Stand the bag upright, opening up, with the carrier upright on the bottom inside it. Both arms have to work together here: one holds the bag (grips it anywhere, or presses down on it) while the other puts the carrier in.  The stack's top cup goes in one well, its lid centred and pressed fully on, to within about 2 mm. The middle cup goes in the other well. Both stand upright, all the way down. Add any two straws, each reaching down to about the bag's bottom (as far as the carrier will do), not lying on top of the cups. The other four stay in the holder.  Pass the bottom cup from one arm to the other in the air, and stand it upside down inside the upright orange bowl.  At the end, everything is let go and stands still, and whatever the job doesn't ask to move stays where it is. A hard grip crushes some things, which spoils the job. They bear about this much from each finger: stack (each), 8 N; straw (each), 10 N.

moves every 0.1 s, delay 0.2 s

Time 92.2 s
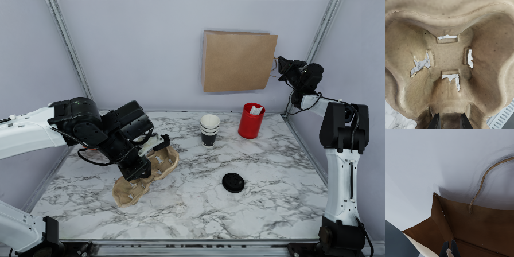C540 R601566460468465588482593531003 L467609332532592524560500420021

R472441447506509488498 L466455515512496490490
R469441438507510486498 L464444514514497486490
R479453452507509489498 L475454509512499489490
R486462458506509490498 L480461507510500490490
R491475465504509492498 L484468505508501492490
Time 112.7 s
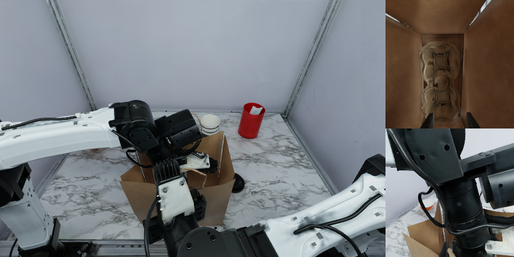C540 R484578304458499591591502542003 L496609322538592507505505400033

R498503500501499497498 L500422497502501474500
R498503500501499497498 L485424496501500475506
R498503500501499497498 L473431493501500477506
R498504501501499497498 L475448493501500482500
R498503501501499497498 L474466492500500488512
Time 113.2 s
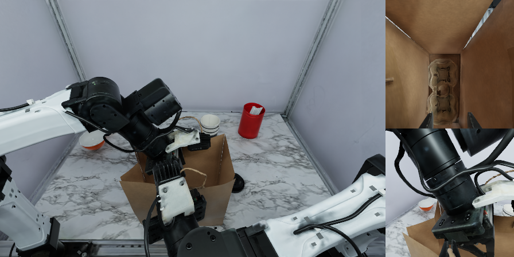C540 R484578304458499591591502542003 L494591321555583506507503400038

R498503501501499497498 L476480492499500492512
R498504500501499497498 L476487494499500494507
R498503500501499497498 L477484495500500493500
R498503500501499497498 L481479494501500492500
R498503501501499497498 L485479495502501492500
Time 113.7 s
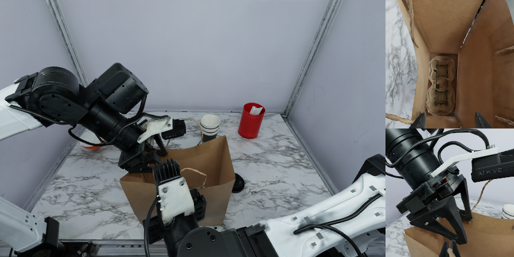C540 R484578304458499591591502542003 L484588320560580505509499400050

R498503501 L488481495502501493500
R498503501501499497498 L489484496502501494500
R498503500501499497498 L490483496502501494500
R498503500 L489483496502501493500
R498503500 L489483496503501493500
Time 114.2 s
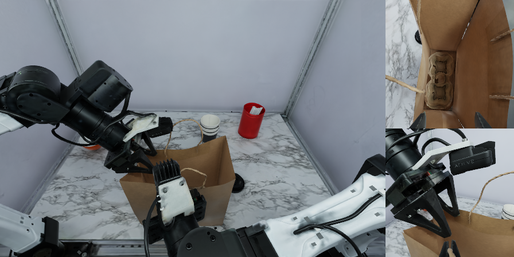C540 R484578304458499591591502542003 L479586319561579505510498401050

R498503501 L492483497503501493500
R498503501501499497498 L496483497503502494500
R498503501 L499484498503502494500
R498503500501499497498 L499484498503502494500
R498503500501499497498 L500484498503502494500
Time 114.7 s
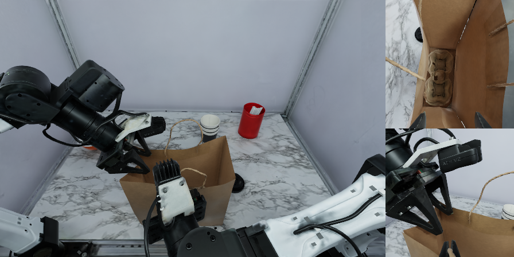C540 R484578304458499591591502542003 L476586318561579504511497401050

R498503500501499497498 L500484499503501494500
R498503501 L500484499503501494500
R498503501 L500485499503501495500
R498503501 L501488500503501495500
R498503501501499497498 L503491501502500497500
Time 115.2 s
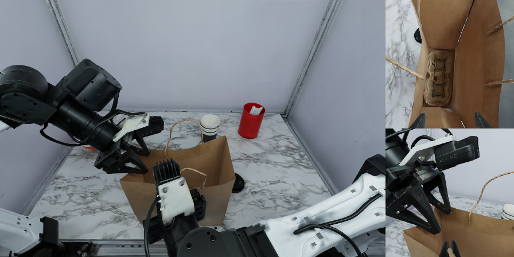C540 R484578304458499591591502542003 L475584318563577504509498400050

R498503500 L503496501
R498503500 L503498502
R498503500501499497498 L503500502
R498503501 L502501501
R498503501501499497498 L502502501
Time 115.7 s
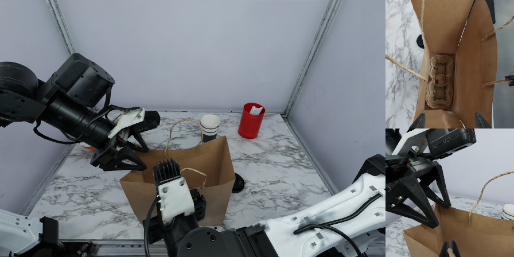C540 R484578304458499591591502542003 L476582318566575505509499400050

R498503501 L501502501
R498503500501499497498 L501502501
R498503500501499497498
R498503500
R498503501
R498503501
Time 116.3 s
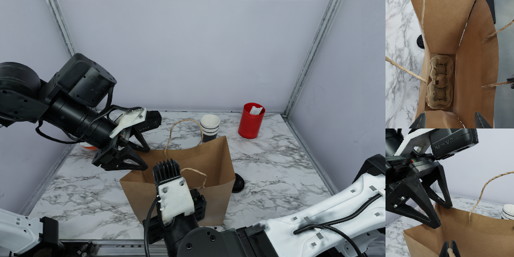C540 R484578304458499591591502542003 L476582318566575505509499400050

R498503506 L499500505
R498503509 L499500508
R497503511501499497498 L500500510
R497503510501499497498 L499500507
R497503513501499497498 L499500505
R497503514501499498498 L499499503500503499500
R497504516501499498498 L499499505500503499500
R497504516501498498498 L500499505499503499500
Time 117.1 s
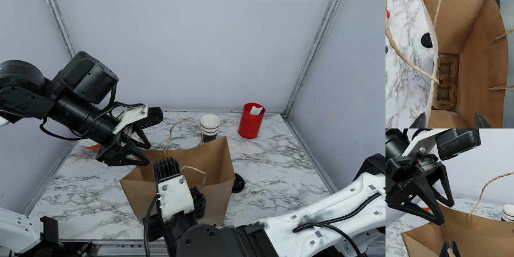C540 R484578305458499591591502542003 L476582322565575508512500401050

R497504513501498498498 L501499502499504499500
R497504510501498498498 L501499499499504500500
R497505506501498498498 L500500496499504500500
R497505505501498498498 L499499496499504500500
R497505505501498498498 L498501495499503500500
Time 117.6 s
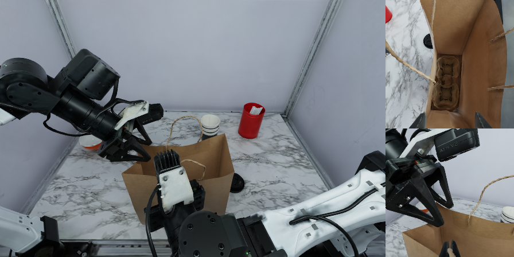C540 R484578308458499591591502542003 L476581324566575508512500401050

R497505505500498498498 L498501495499503500500
R497505505500498498498 L498501496
R497505505500498497498 L498502497
R497505505500498497498 L498502498
R497505505500498497498 L498501499
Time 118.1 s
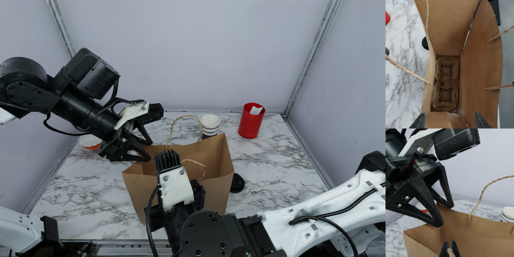C540 R484578308458499591591502542003 L477581324566575506509499400050

R497505504501498497498 L498501499
R496505504501498497498
R496505504501498497498
R496505504501498497498
R496505504501498497498 L500504500
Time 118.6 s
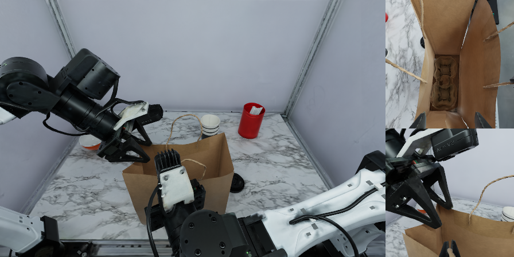C540 R484578309458499591591502542003 L476581323566575505509499400050

R496505504501498497498 L500507499
R496505504501498497498 L502513498
R496505504501498497498 L504515499
R496505504501498497498 L506514500
R496505504501498497498 L507508502
R497505504501498497498 L507505501
R496505504501498497498 L506507500
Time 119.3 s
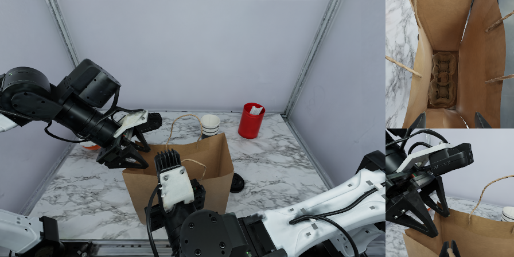C540 R484578309458499591591502542003 L475586323565576505509498400050

R496505504501498497498 L505507500501499500540
R496505504501498497498 L504506500500498500540
R497505504501498497498 L503505501500498501530
R497505506501499497498 L502508498498499502506
R497505505501499497498 L502508497497499502500
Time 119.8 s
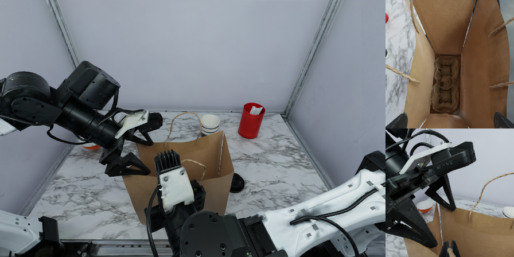C540 R484578308458499591591502542003 L476586323567574507509501400090

R497505505501499497498 L501509496497499502500
R497505506501499497498 L501509496497500502500
R497505506501499497498 L500508496498500503500
R497505506501499497498 L500508496498501503500
R497505505501498497498 L500508496498501503500
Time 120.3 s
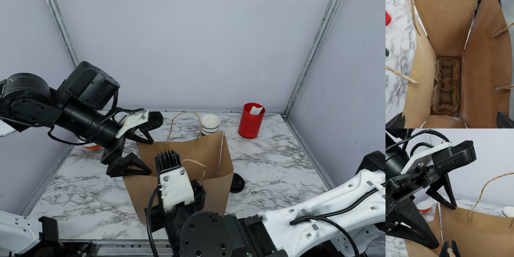C540 R484578308458499591591502542003 L477586324568573508511501401093

R497505505501498497498 L500509497498501501500
R497505505501498497498 L500509498498501498500
R497505506501499497498 L501510498499501496500
R497505506501499497498 L500511498498502494500
R497505506501499497498 L501512499498502494500
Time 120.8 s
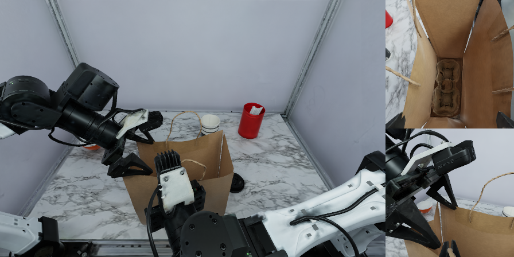C540 R484578308458499591591502542003 L477586324571570510512502401093

R497505506501499497498 L501513500497502494500
R497505506501499497498 L501514501497502496500
R497505506501499497498 L501514501497502498500
R497505506501499497498 L499513500497502501500
R497505506501499497498 L499514500497501503500
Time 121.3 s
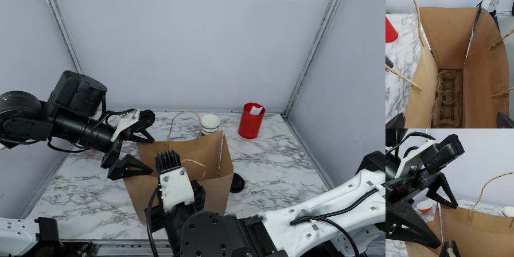C540 R484578308458499591591502542003 L478585324580559510511502401093

R497505506501498497498 L498514500497501504500
R497505506501498497498 L498514500497501504500
R496505506501499497498 L497514500497500505500
R497505506501499497498 L497514500497500505500
R497505506501499497498 L497514500497500505500
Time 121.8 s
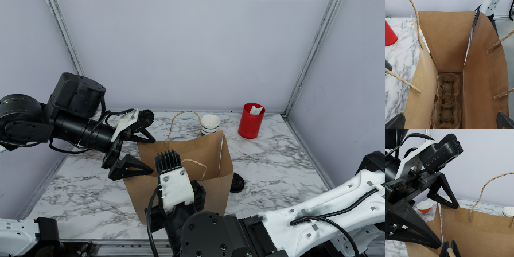C540 R484578308458499591591502542003 L478585324581558509510502401093

R496505506501498497498 L497514500497500505500
R497504504501498497498 L497514500497500505500
R498503503501499497498 L497514500497500505500
R499502502501499497528 L497514500497500505500
R500500500501498497528 L497514500497500505500
R500499499500499498522 L497514500497500505500
R502489498499498503500 L497512501498500505500
R508482488498498507500 L497513501498500505500
R513480479497498509500 L497512501498500505500
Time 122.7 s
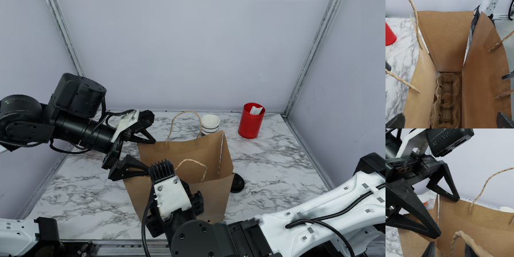C540 R484584308458501591590491542029 L478585324581558509510501400093

R519477473494492507500 L497512501498500504500
R524474472491486506500 L497512501498500504500
R530468478487482505500 L497512501498500504500
R532464483483479505500 L496512501497499505500
R532468484481476503500 L496512501497499505500
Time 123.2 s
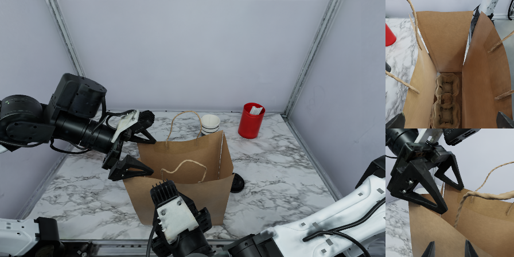C540 R489584299451505587586486549029 L478585324581558508509502400093

R530473483481475501500 L496512501497499505500
R534475489481477498500 L497511501498499504500
R539475494481479497500 L497511501498499504500
R534477498483483498500 L497511501498499504500
R536474502484486498500 L496511501497499505500
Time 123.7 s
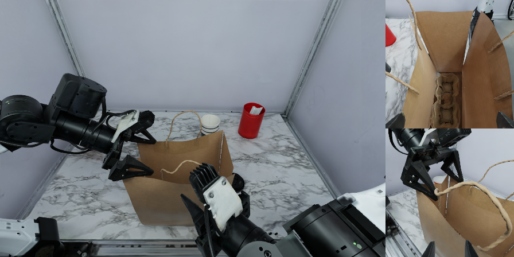C540 R502579296435524572572489569029 L478585324581558508509502400093

R537472506484488498500 L496512501497499505500
R541469510484488498500 L496512501497499505500
R533469509485491501500 L497511501498499504500
R535470511485492502500 L497511501498499504500
R535473511485493501500 L497511501498499504500
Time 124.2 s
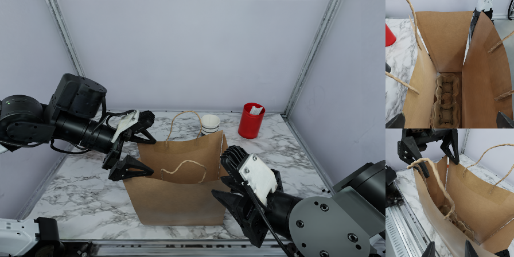C540 R516577299432542560561489578029 L478585324581558508509502400093

R538476514485493499500 L496511501497499505500
R540477519485495500510 L496512501497499505500
R539480521485496500510 L496512501497499505500
R535485520487496500506 L497511501498499504500
R529490521488497500514 L497511501498499504500
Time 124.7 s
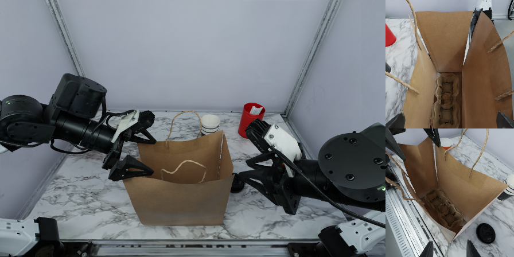C540 R530576308437557553561493579039 L478585324581558508509502400093

R524493521489497502514 L497511501498499504500
R521494524490499503509 L496511501497499505500
R511489513493496506500 L496512501497499505500
R508492512494496505513 L496511501497499505500
R507496515495496504513 L496511501498499504500
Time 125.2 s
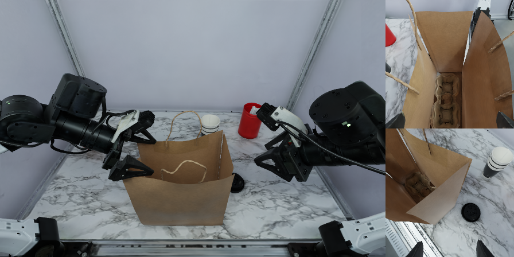C540 R543581322450570551569496573052 L478586324581558508509502400093

R511500524494500503509 L497511501498499504500
R507496518497499505500 L497511501498499504500
R503496517497497505514 L496511501497499505500
R502498520498497505513 L496511501497499505500
R507501529497500504508 L496511501497499505500
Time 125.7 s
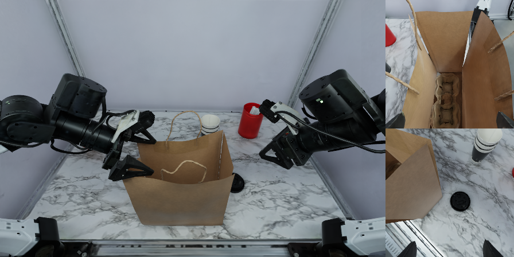C540 R550586330458578546573498568071 L478586324581558508509502400093

R506507531498500503515 L496511501498499504500
R501509528499498504515 L497511501498499504500
R497508524501496505510 L496511501498499504500
R491509524504496507500 L496511501497499505500
R487511525507496509500 L496511501497499505500
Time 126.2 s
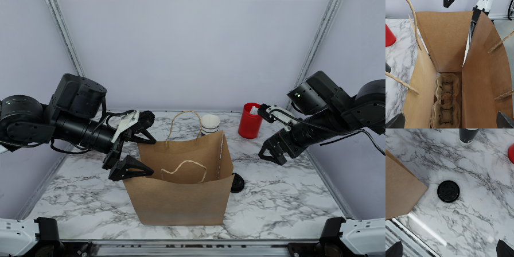C540 R558598340471587539579498561093 L478586324581558508509502400093

R485509524508496509500 L496511501497499505500
R481511523509496511500 L496511501498499504500
R477510522511495512500 L496511501498499504500
R476515521512495513500 L497511501498499504500
R474515520513495514500 L496511501497499505500
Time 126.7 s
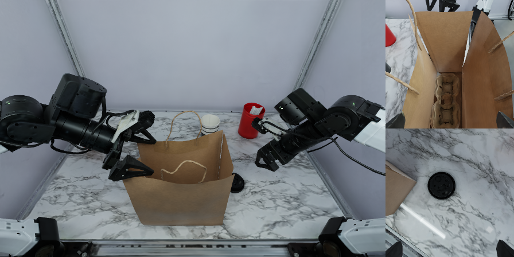C540 R559613344476590535580498560093 L478586324581558508509502400093

R472512521514495515500 L496511501497499505500
R469510521515495516500 L496511501497499505500
R470495521515495516500 L496511501497499505500
R469495521515495516500 L496511501497499505500
R468495521515495516500 L496511501497499505500
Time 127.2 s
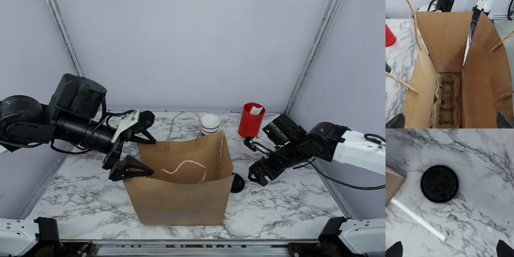C540 R558632345476591534579498561093 L478586324581558508509502400093

R470501518513495515500 L496511501497499504500
R471500517512495513500 L496511501497499505500
R470493519512495514500 L496511501497499505500
R470488519512495514500 L497511501497499505500
R472486518512495514500 L496511501497499504500
